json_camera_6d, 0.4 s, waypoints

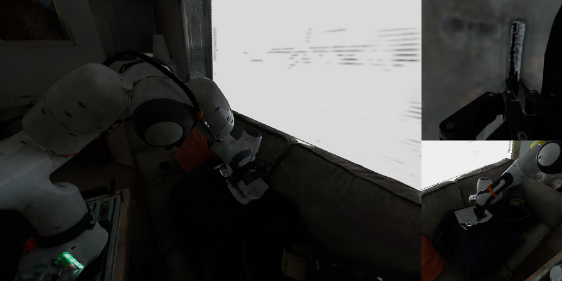R 125 229 889, -11 77 63, -83 27 -48, 12. Camera 969, -2 -89 -46
{"arm": {"position": [0.125, 0.229, 0.889], "rotation": [0.545, 0.579, -0.607, -0.831, 0.275, -0.484], "gripper": 0.012}}

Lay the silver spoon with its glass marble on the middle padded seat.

{"arm": {"position": [0.115, 0.178, 0.865], "rotation": [0.552, 0.316, -0.772, -0.834, 0.195, -0.517], "gripper": 0.000}}
